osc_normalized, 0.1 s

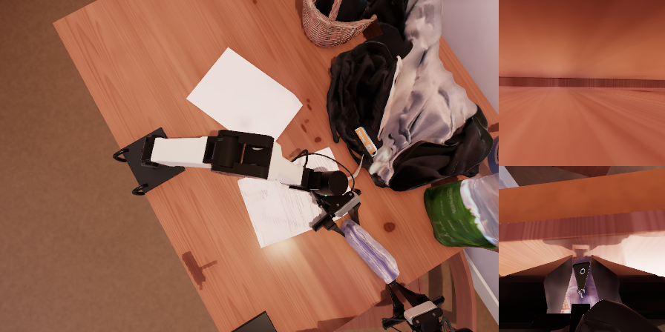R 390 -349 20, 9 68 -73, -99 14 0, 20. L 372 -154 21, 13 -94 -31, 99 15 -1, 45. Camera 154 47 913, 7 11 -99, 86 -51 0

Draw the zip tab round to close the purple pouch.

[-0.007, -0.016, -0.023, -0.033, 0.014, 0.014, 0.05, -0.003, 0.002, -0.005, 0.001, 0.004, -0.009, -0.70]
